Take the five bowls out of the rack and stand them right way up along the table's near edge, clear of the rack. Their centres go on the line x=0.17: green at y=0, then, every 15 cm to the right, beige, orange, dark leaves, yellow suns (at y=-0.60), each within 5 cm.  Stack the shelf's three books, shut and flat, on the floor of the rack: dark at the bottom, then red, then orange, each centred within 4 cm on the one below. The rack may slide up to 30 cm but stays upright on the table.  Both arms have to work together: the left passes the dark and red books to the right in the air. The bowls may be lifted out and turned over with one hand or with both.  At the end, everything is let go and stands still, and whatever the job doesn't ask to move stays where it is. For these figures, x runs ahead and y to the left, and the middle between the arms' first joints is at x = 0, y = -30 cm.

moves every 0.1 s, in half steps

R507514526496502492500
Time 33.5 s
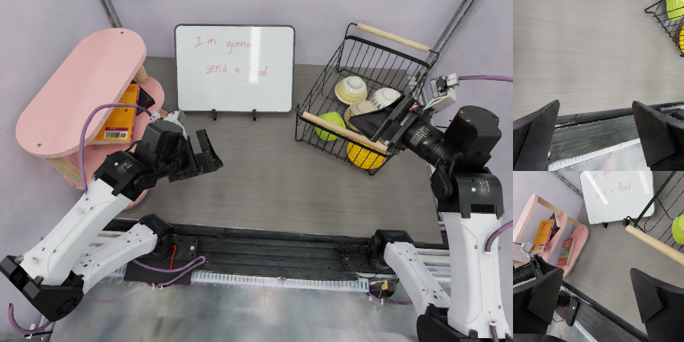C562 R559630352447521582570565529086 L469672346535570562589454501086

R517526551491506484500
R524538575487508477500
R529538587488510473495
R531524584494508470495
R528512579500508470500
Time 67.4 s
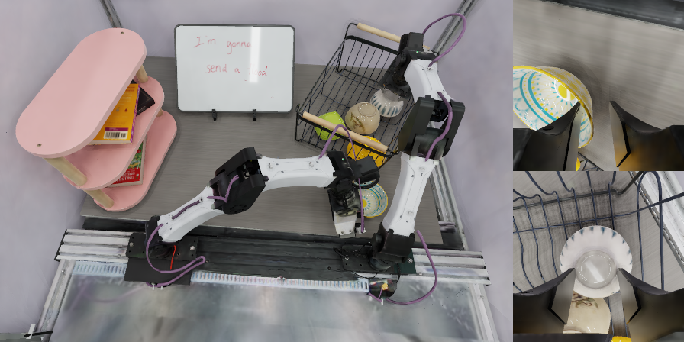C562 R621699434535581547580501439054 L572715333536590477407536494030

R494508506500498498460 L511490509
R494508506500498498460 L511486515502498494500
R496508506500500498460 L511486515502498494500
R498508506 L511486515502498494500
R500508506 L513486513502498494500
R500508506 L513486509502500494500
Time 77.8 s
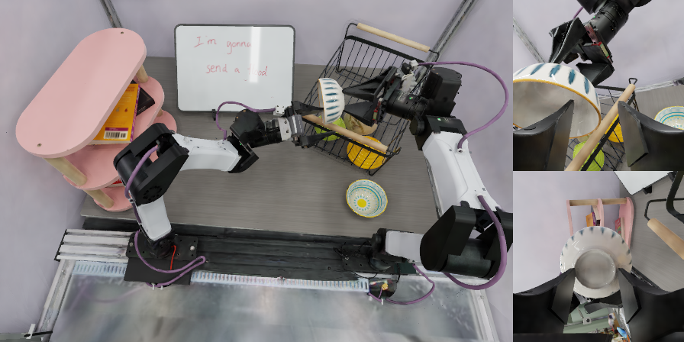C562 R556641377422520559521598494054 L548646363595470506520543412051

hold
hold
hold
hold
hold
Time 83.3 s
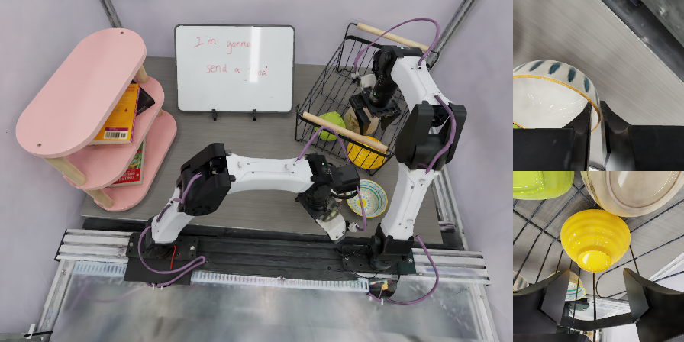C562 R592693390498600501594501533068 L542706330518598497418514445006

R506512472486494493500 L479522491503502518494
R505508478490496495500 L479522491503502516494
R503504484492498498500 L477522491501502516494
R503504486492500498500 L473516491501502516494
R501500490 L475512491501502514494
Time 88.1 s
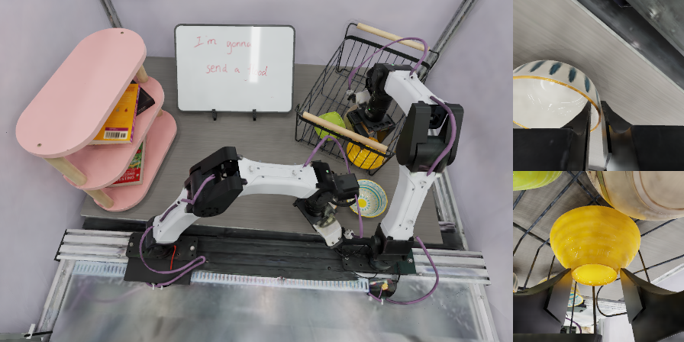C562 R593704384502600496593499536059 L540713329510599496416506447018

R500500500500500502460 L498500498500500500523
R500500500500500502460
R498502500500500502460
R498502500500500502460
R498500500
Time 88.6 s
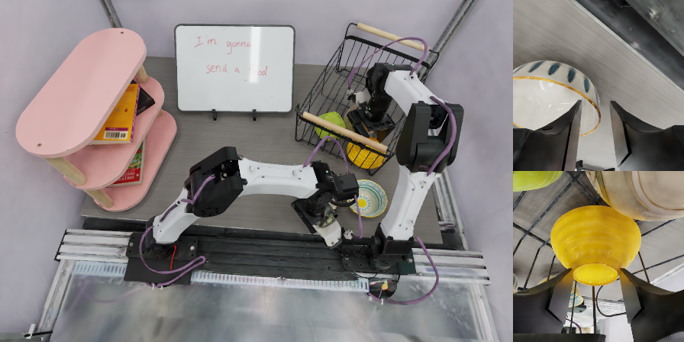C562 R593704384502600496593499536058 L540714329509599496415506447031

R498500498
hold
R493466510504500502490 L498460498
R485432521506500502490 L496422494
R480394529512502503490 L494400494495494490505
R478366531518502503490 L496382494493490476505
R477372513522504503490 L492402494490486468505
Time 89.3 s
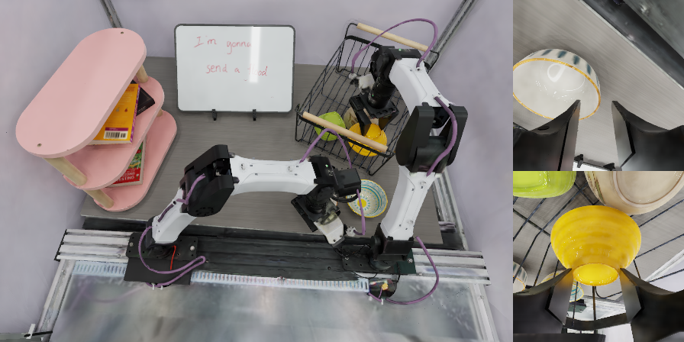C562 R591691390500600506593498536058 L539705328513599495416508446035

R478380495524508501490 L492428494488484465500
R481388485528510498490 L494462496486482469500
R481384491534512498490 L506480500486482465500
R482384499540512496490 L516480499486480461500
R486394503538512496490 L520472499486482459500
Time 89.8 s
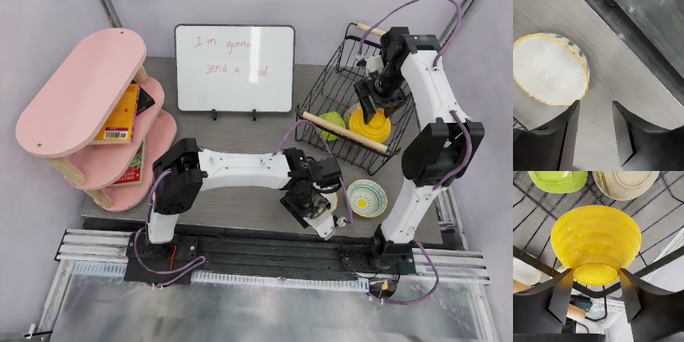C562 R587673387499598522594494532058 L534701327528595489423515438036

R484396507540514496490 L526460501487482455500
R484394509542514498490 L530458502487482453500
R485390513544516498490 L526462501487482455500
R474388507542516506490 L526464503485482455500
R466388504543516512490 L526462505485482455500
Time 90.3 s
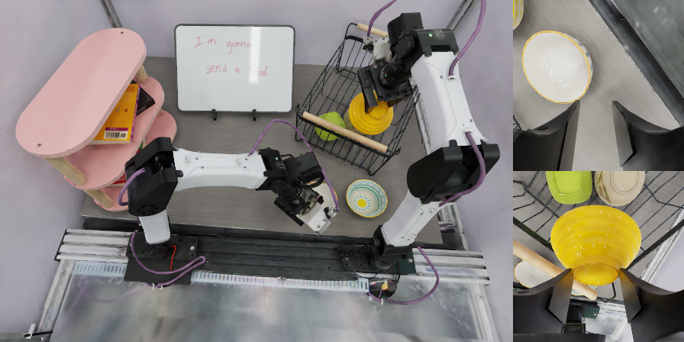C562 R582657385498592539596491526058 L533699326547587486433525430036

R458392498539516518490 L526460505485482455500
R468420502531514514490 L528460504490486462500
R458426496525512523490 L528458504490486461500
R445434487522510531490 L524456507488484459500
R439434485520508535490 L517462509486482459500
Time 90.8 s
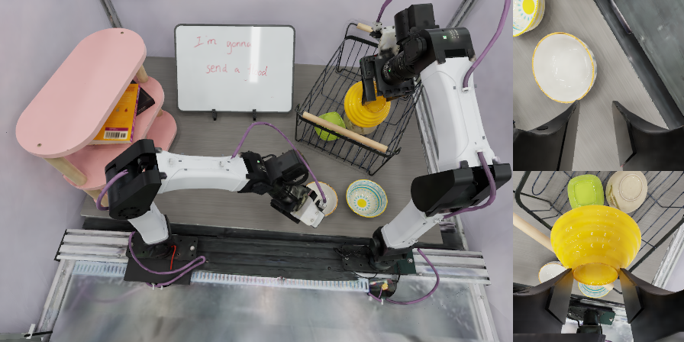C562 R576647381492586550598498519058 L532698326562577485444530423036

R427432476518506541490 L515454513483480455505
R420434470517504547490 L519448515483480451505
R431448478512504541490 L519450513485484455500
R424458474509502546490 L517446517483482453500
R418466474505500548490 L515442521481480451500
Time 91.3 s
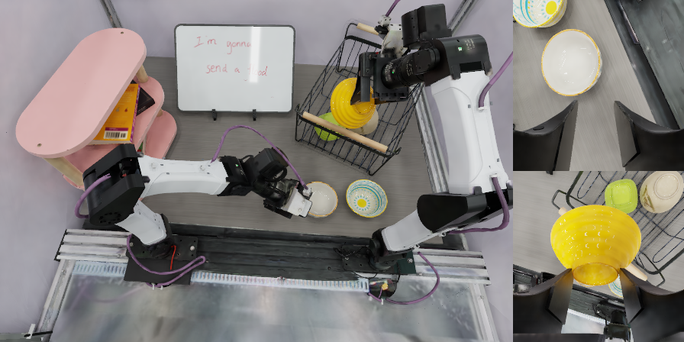C562 R565639373474580553596520518058 L530696328576563486459531414041

R429472486504500542490 L513446519484484457500
R421466486507498548490 L507442524481482455500
R415462487509498554490 L504436528481480451500
R430466496510498543490 L503444522484484459500
R423462492509498548490 L498440530482482457500
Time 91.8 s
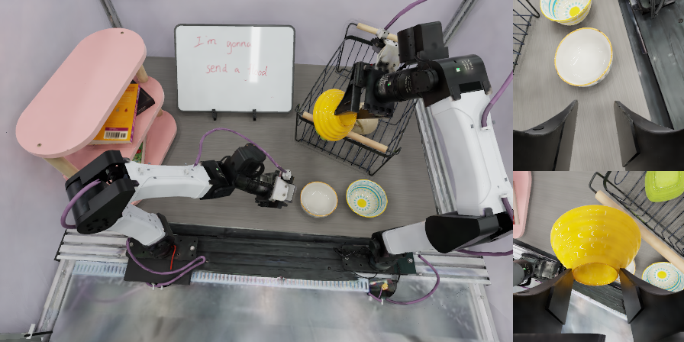C562 R554638364456575550589542516058 L526693332588547490476526407041

R420458494509498554490 L496432534479482455500
R413466489505496562490 L480432545473478451505
R411466483506496566490 L473428552471476450505
R415462487506496568490 L477414547473480445505
R419460492506496570490 L478406543473482443500
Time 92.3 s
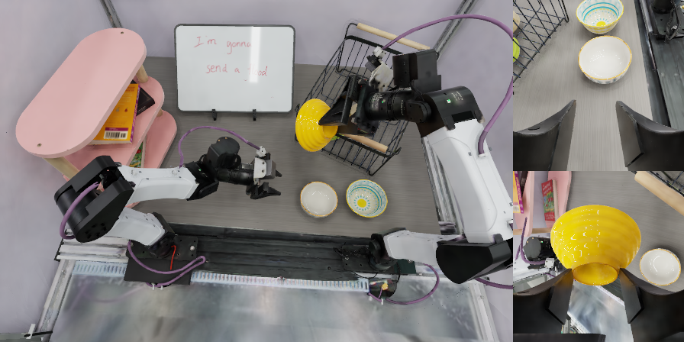C562 R544641357439564547576564513058 L520689340596529499495513401046

R434468502504496570490 L484392537475486441500
R448478507504496572490 L488380533477488441500
R473492520502496568490 L499366524483494441500
R494496528501496562490 L507366516487496443500
R506488536505496554490 L509380510491498450500
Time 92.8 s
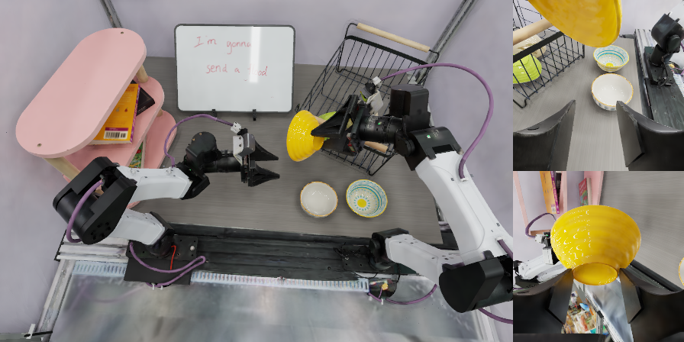C562 R539650354421542544548588501058 L517672346600498506506497400047

R506482532511492545490 L508398508494500458507
R505478524512490537490 L509418510494498466507
R505474518514490531490 L509430512494498472505
R505474516513490525490 L507436514497498474500
R503478514513492521490 L509440514499496478500
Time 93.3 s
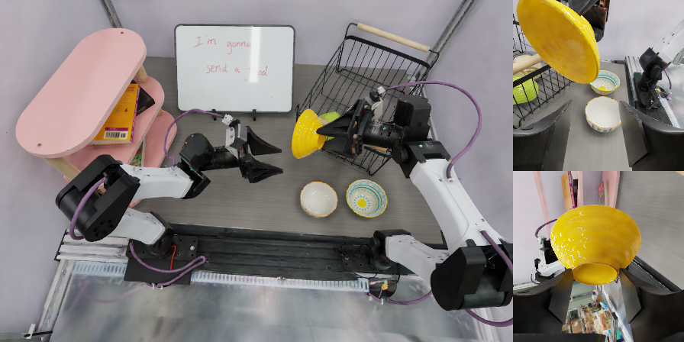C562 R541654357415530544532595498058 L518663346599485505504492400053

R503482514511492517490 L509442518501496478500
R505486514509494516490 L509442518501496480500
R507486516509494514490 L509442522501494480500
R507490518507494514490 L509442522501494480500
R505490516507496512490 L507446522501492482500
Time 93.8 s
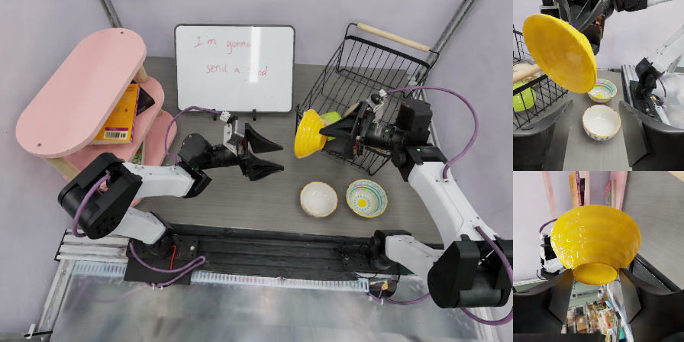C562 R543655358413523543525597499058 L518659345598479504502489401053

R503488514507496510490 L507454522503492484500
R501484512508496508490 L507460522503492486500
R501480512508496506490 L505462522503492488500
R501482512508496506490 L505464522503492488500
R501486512506496504490 L505466522501492490500
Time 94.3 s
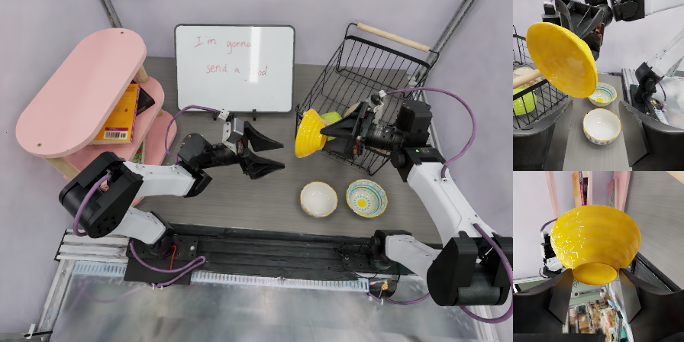C562 R543655358412521542523597499058 L518658346597477504502489401053

R501486512506498504490 L505470518501492490500
R500488508506498502490 L503482512502494494500
R500486506506500502490 L500492506
R500488504 L502500502
R500492502
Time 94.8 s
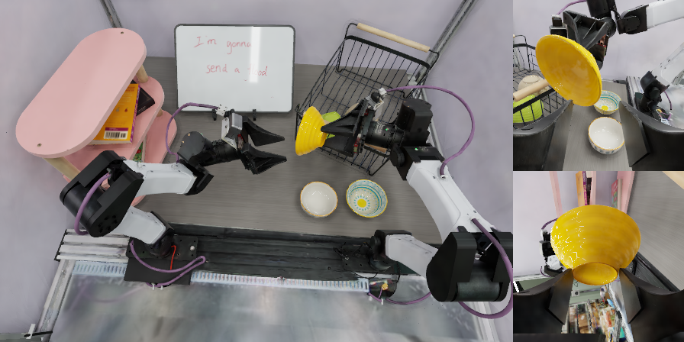C562 R543654359411519541521598501058 L519654349596472508506490401053

R500494502
R500496502
R500496502
R500496502
R500496502
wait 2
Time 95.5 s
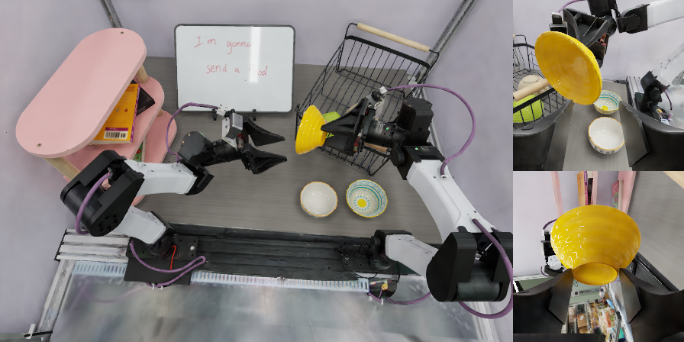C562 R543653359411518542521598502058 L519654349596472508506490401053

hold
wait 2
L516496499
L532494500
L530496500
L533504508
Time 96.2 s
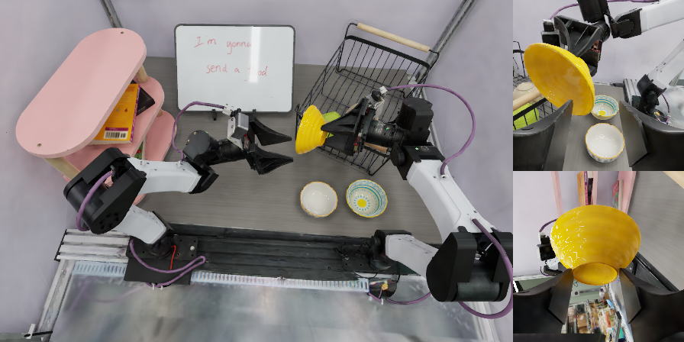C562 R543653359411518542521598502058 L523651347596471505502492400053

L529508512496494506500
L531504514496496504500
L523506513496496504500
L517512513496494504500
L517512511496494506500
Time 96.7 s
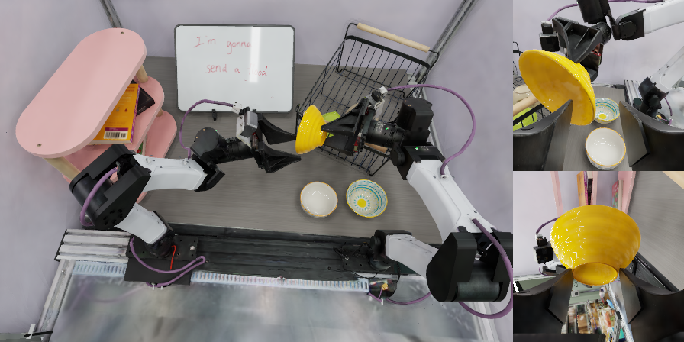C562 R543653359411518542521598502058 L527651348596471505502492400053

L519508509496496504500
L521506511496496504500
L519510513496496504500
L517510511496496504500
L511510509496496504500
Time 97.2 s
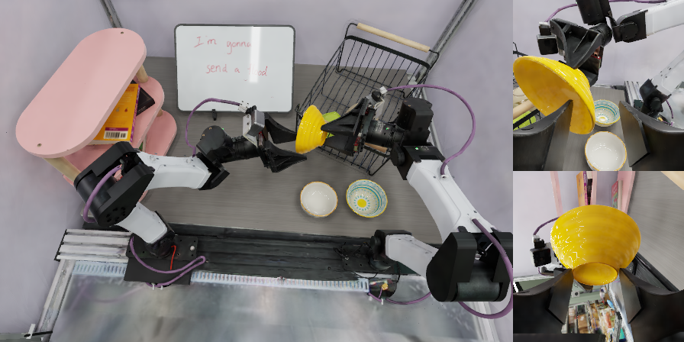C562 R543653359411519542521598502058 L531650348596472505502492400053

L506510508498496504500
L502510508498496504500
L502510508498496504500
L502508508
L500508508
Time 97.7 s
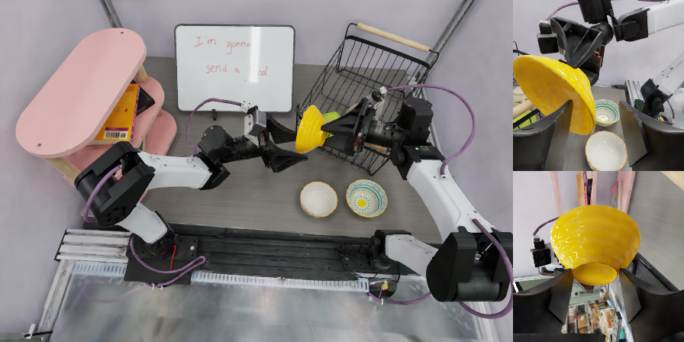C562 R543653359411519542521598502058 L531651348596473505503492400053

L500506506
L500504504
hold
hold
hold
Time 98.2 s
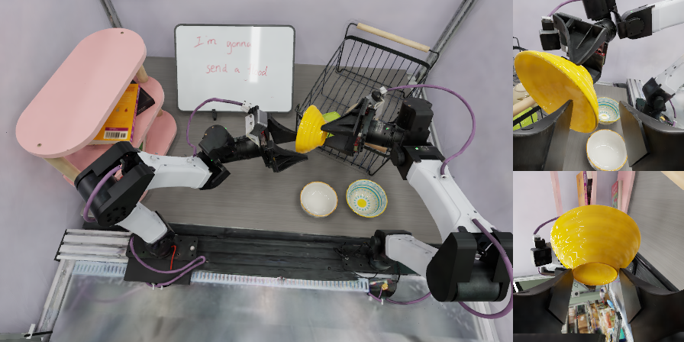C562 R543653359411519542521598502058 L532652349596474507505491401053

hold
hold
L500498500500500498460
L500498500500500498460
L500498500500500498460
L500498500500500498484
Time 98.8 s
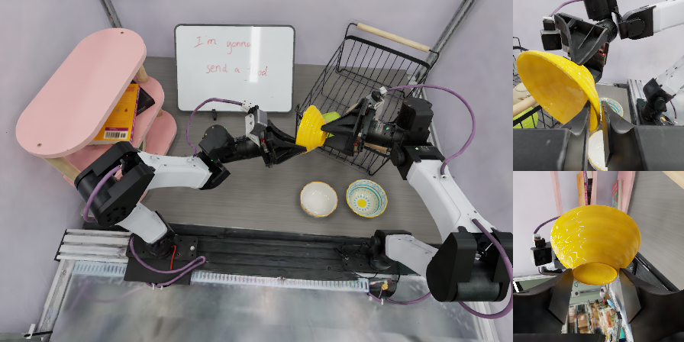C562 R543653359411518542521598502058 L532652349596474507505491401009

L500498498500500498491
L500498496502502500494
L500498496502502500494
L500498498502502500494
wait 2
R500500502500500500514
R500500502500500500513
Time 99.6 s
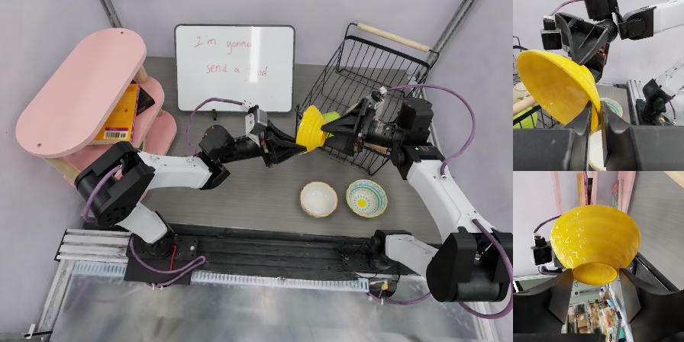C562 R543653359411518542521598502058 L532652349596474508505490401006

R500500500500500500513
L498494500
R500506500 L498494500
R500506500 L498494500
R500506500 L498494500
R524500501500502494500 L484516499506496508494
R548496501499504490500 L472540498511494519494
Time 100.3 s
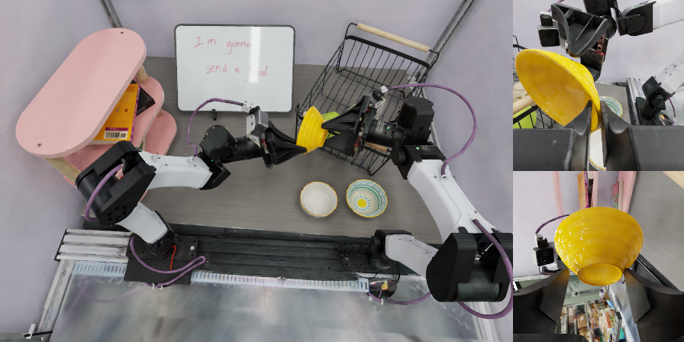C562 R544652360412519543522598502070 L532653349597476506504491400006

R546498532499506480500 L475556489514492529494
R529502552496504472500 L483570477512492535494
R508518568492500468500 L494570472512492537494
R506538576488504465500 L498578470512490539494
R508544576488506461500 L498584468512490543494
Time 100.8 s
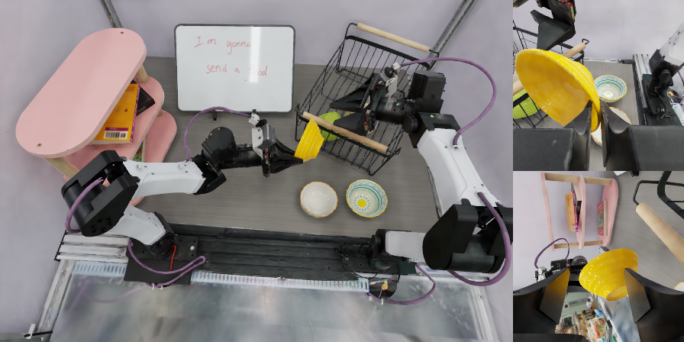C562 R550649374418531548536593502070 L531661344600493506506501400006

R510542572490508461500 L495580476514488539494
R522548567490506457500 L487582479514486541494
R533558562489506453500 L481580481516484543494
R535558546490504459500 L477568483514486539494
R546568536488502457500 L469564484516486539494
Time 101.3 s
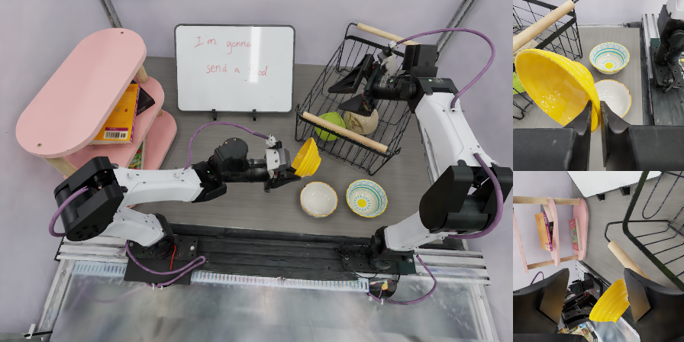C562 R555653389430549552557582498070 L531674339598516510509510401006

R555574525486498457500 L463562486516486539494
R555564523488498461500 L463556488516488535494
R565570520488496459500 L457554486516488537494
R575574514488496457500 L453552489516488539494
R573568512488496459500 L453548491516488537494
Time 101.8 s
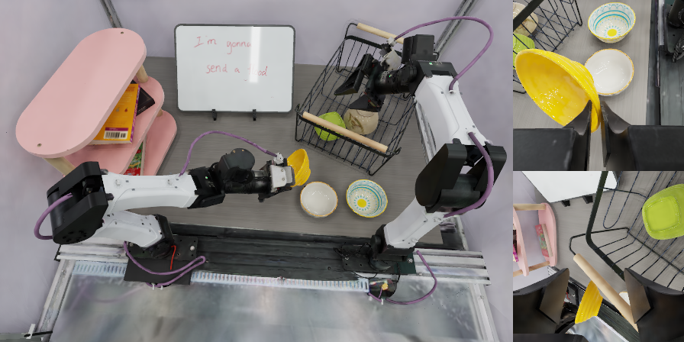C562 R563661395442564550572569496071 L526682336593534516510519402006

R575568516488496457500 L453546491516490539494
R575568520485494455500 L456542492518490539494
R567558516486494461500 L462532496516492535494
R569558522486496459500 L468522496518492535494
R571560524483496455500 L472514500520492535494
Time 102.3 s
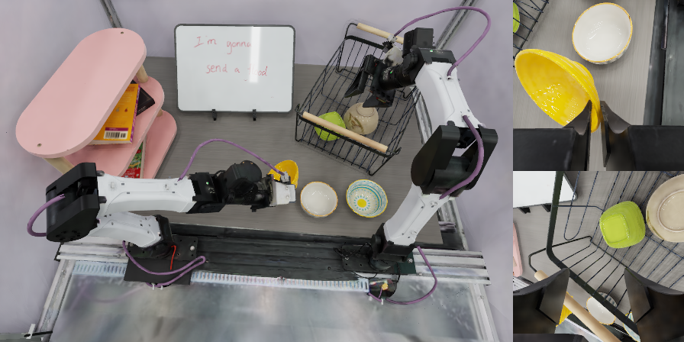C562 R575670403460578547587548495071 L519692332580556522506529405006

R561550521486496461500 L480508501520492529494
R562552529484496457500 L478518501520494535494
R564554529481498455500 L474530503518492543494
R553544523484498461500 L476530503516492539494
R556548527482498459500 L476530501518492541494
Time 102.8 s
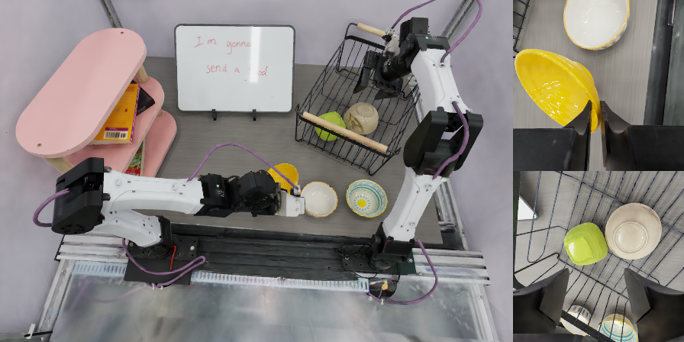C562 R585676413478586546596528493071 L518694330569567527500537407006

R553552525480496457500 L474528501520492543494
R543542524482496461500 L478522505518492537494
R537566514482496465500 L478522505520494537494
R528582498478496471500 L472520508520492537494
R526586501483496475500 L472520506520494539494
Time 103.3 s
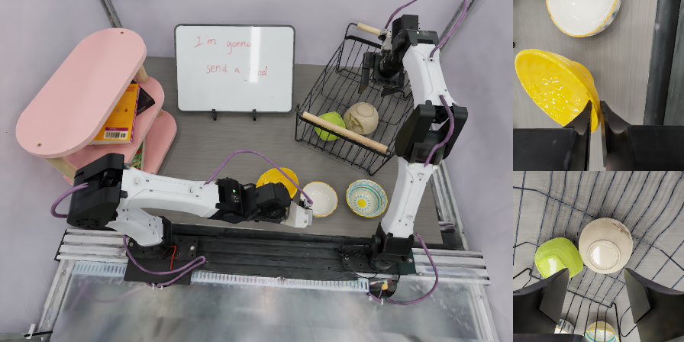C562 R594683420496591542599508492071 L517699328554578533491544411006

R520574499485496481500 L476514507516494529494
R512556497487496487500 L472518508518492535494
R504538492489496491500 L468524506523492545494
R500528492492496494500 L472532504522492543494
R498526492492494494500 L468536504520494535494
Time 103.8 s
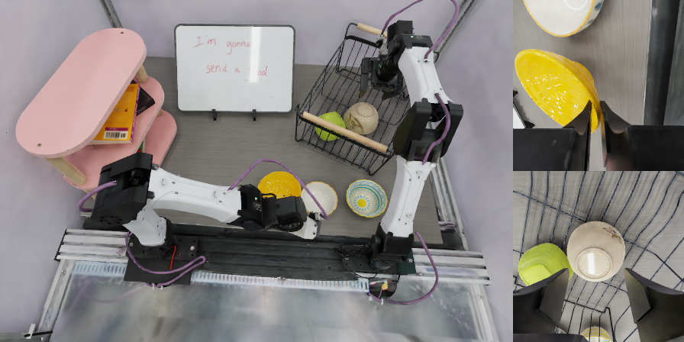C562 R596688421501592540600502492071 L517703326539584538481547414006

R497526490492494496500 L461534510516490527494
R497526490492496496500 L465524516515490519494
R497524490492498498500 L469524514515490517494
R500516492494500498500 L471522512513492517494
R500506496 L472522510513492515494
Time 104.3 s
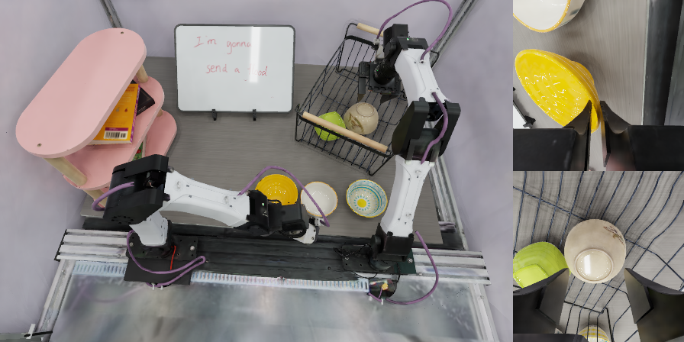C562 R595691420502593537600500494071 L516708326532586540478548415006

L472522510513492515494
R500498496 L474516509513492513494
R500498496 L476510509513492511494
L477504511513492509494
R498496498 L479502513510492507494
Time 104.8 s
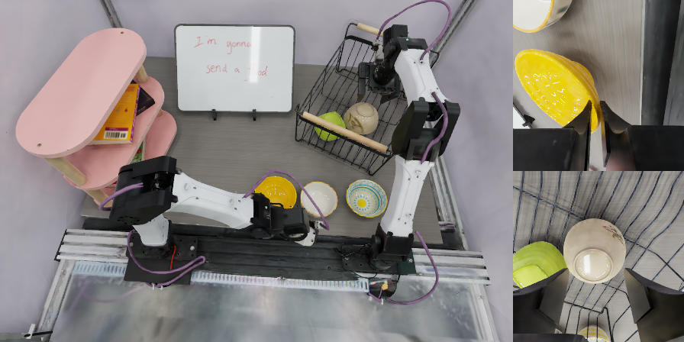C562 R596692420502593536600500494071 L515710326530586541476548416006

R498496498 L479500513510492507494
R500496498 L479500511510494507494
R500496498 L479502511510494507494
R500496498 L480502507508496508494
R500496498 L482504505504496508494
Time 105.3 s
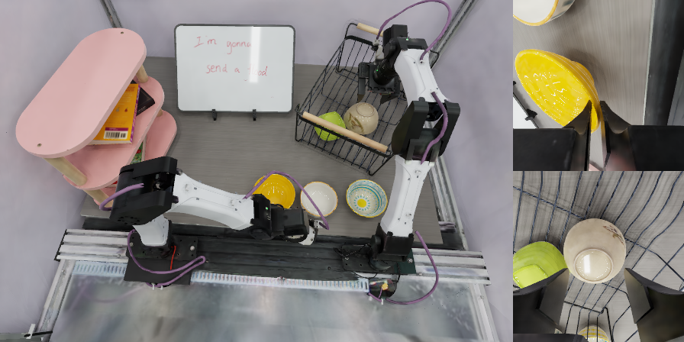C562 R595692420502593536600500494071 L514710327528585545478552417006

R500496498 L486504503502498506494
L490504501
L496502500
R500496500
R500496500
R500496502
R500496502
R500496502
R500496502
R496504492 L498512500
R491512484 L498520500
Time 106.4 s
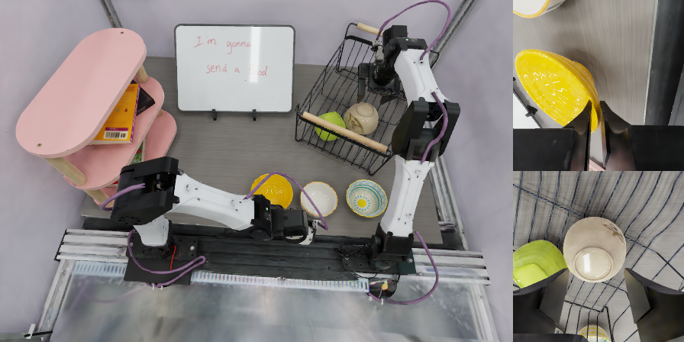C562 R595693419502594534600500494071 L512710328525585547477552418006

R489514485 L498520500
R492506496506500500500 L504518500
R495496514512500499500 L508512502500502498494
R499496516514500499500 L512510501
R501500514512502499500 L510512501
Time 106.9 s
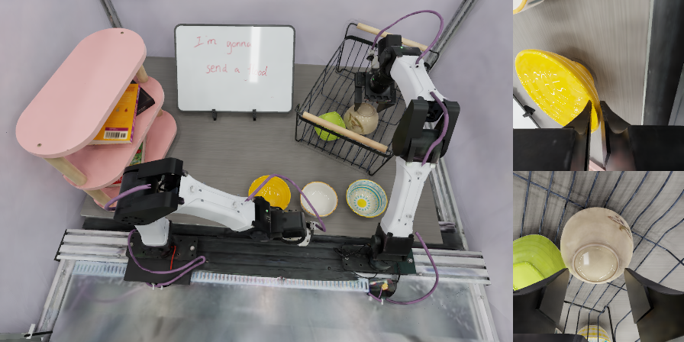C562 R594698415502595531600500495071 L511713328523585546476551418006

R501500514510502499500 L508512502
R501498514512502499500 L508512502
R501498514512502499500 L508510502
R501498512510502499500 L508508502
R499492512508500502500 L508506502
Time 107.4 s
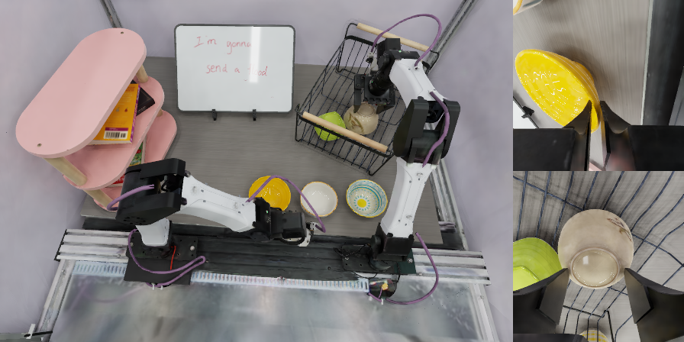C562 R594700416502594533600499495071 L511714328524585547477552418006

R499492512508500502500 L506506502
R499492512508500502500 L506506502
R499492512508500502500 L506506500
R499492512508500502500 L506506500
R499494510506500502500 L504506500
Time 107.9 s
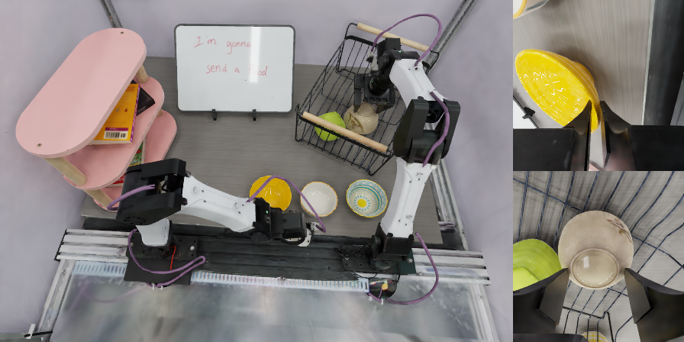C562 R594700416502594534600499495071 L512714328525585547477553418006

R498494508 L502506500
R498494506 L500506498
R498496500 L498506496
R500496498 L498506494
R500496496 L498506496
R500496496 L498506496
R500498496 L498506496
R500498496 L498504496
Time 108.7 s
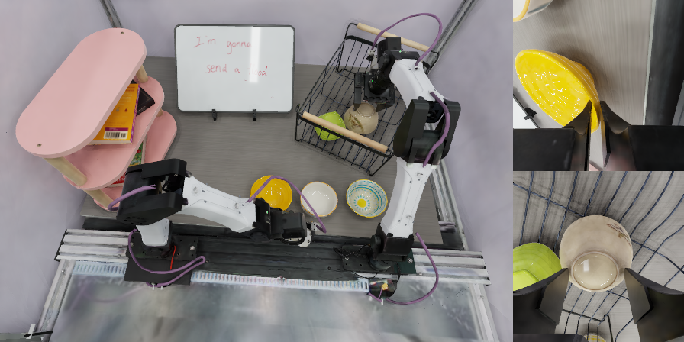C562 R594699418502593536600499495071 L512714328525584548476553419006

R500498496 L498504496
L498504496
L498504496
L498504496
R500502496498502500460 L498504498498500502526
R500502498500502500460 L498504498498500502526
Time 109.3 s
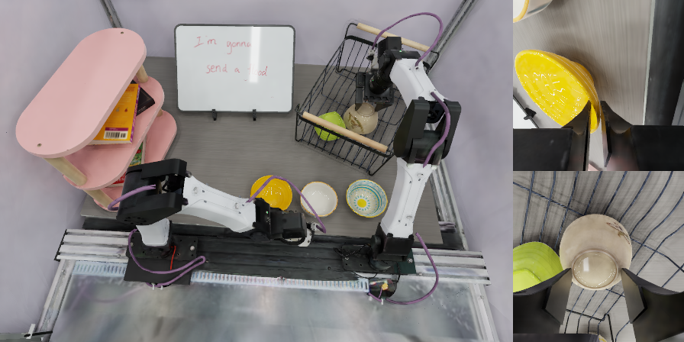C562 R594698417502593537600500494061 L512715328525585547476552418018

R500502498500500500460 L498502498498498502524
R500508500498500500460 L500494500
R500506500500500500460 L504488502
R500506500500500500460 L502488504
R500506500 L502488504
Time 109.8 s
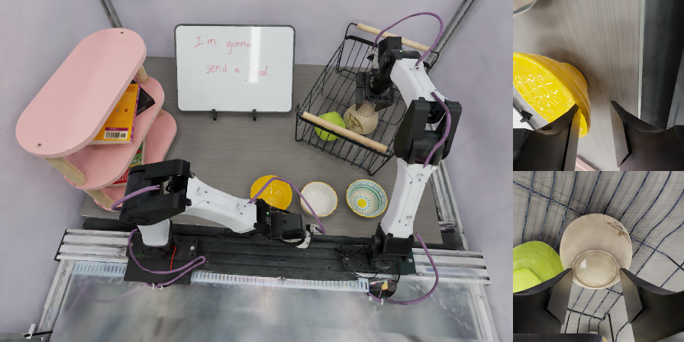C562 R594698417502593536600500494060 L512716327524586545475551417031

R500506500 L502488504
R500506500 L504488504
R500470506502500500490 L501456484
R503434512506500500490 L496424466
R498394508506500502490 L500406468501502484505
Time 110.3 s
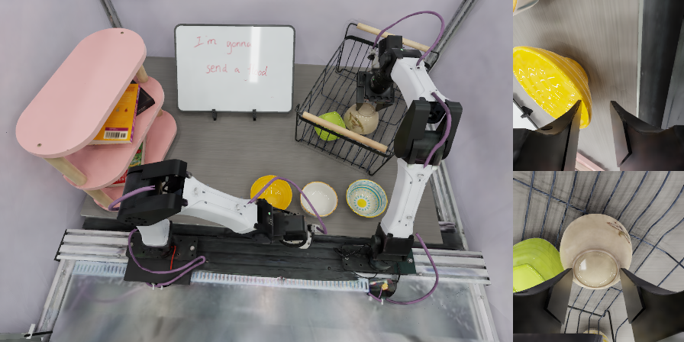C562 R594695417502593536600500494060 L512712325523586545476550417032

R497362510510500505490 L503400474498504472505
R476372497513498515490 L504426502496502466506
R459404478508498528490 L509456518494502464500
R450442465502498532490 L509488522492504470500
R442428463508498538490 L515498525492508468500
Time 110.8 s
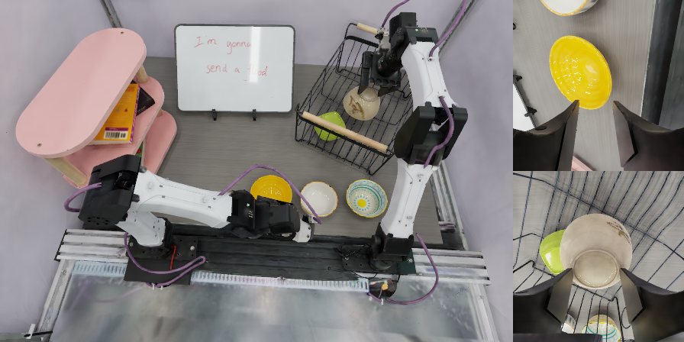C562 R590679417494591541599509495060 L512699325539581544486553416038

R438404467518498539490 L529490522492512460500
R442398473522498537490 L535484516492514458500
R439394477526498539490 L539474518491514454500
R437400481526498543490 L543470518493516452500
R441414487524498541490 L539472516494516456500
